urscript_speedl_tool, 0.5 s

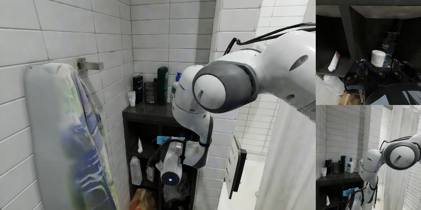R 94 562 772, 14 23 96, 99 -2 -13, 73. Camera 663, 0 38 92, 100 0 0

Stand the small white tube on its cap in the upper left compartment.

speedl(in_tool([0.084, -0.100, -0.156, 0.19, -0.16, 0.00]), a=5)
rq_move(43)
